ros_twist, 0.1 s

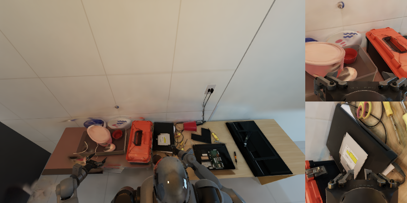R 423 -106 89, 66 40 -64, -55 -32 -77, 25. L 302 461 273, 78 -30 -55, -36 -93 0, 103. Camera -75 68 1272, 68 -3 -73, -5 -100 -1

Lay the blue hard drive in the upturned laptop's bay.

right_twist: {linear: {x: -0.001, y: -0.002, z: -0.004}, angular: {x: 0.00, y: 0.00, z: 0.00}}
right_gripper: {position: 0.025}
left_twist: {linear: {x: 0.000, y: 0.000, z: 0.000}, angular: {x: 0.00, y: 0.00, z: 0.00}}
left_gripper: {position: 0.103}
